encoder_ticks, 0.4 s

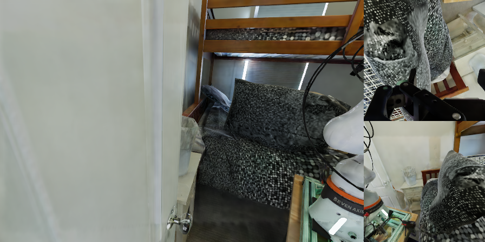R joints -63 2 -38 -85 24 71 -92, 31 -493 504, 41 19 -89, 2 98 22, 88. Camera 196 638 506, 59 -73 -35, -77 -64 4
1336,2067,1620,1082,2324,2854,999,88

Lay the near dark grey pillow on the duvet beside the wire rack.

done
